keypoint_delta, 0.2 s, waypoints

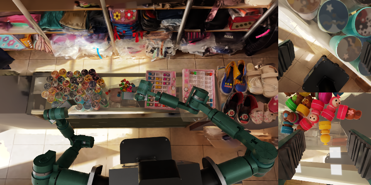R -59 1208 361, -19 93 31, 98 21 -1, 50. L -438 1164 257, -1 96 29, 74 -19 65, 80. Camera 1272, -1 95 30, 100 1 0

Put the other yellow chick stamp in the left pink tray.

R495513501522505497483495501 L501500500500500500500500501
